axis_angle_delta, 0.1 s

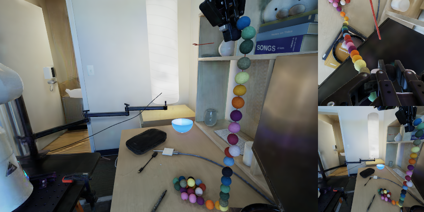R 654 8 512, 32 0 -95, 86 42 29, 20. Camera 452 -386 456, 5 96 -28, 100 -6 -3

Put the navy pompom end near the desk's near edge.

position: 0.4 0.0 0.7; rotation: 0.30 0.39 -0.87 3.5; gripper: 0.0
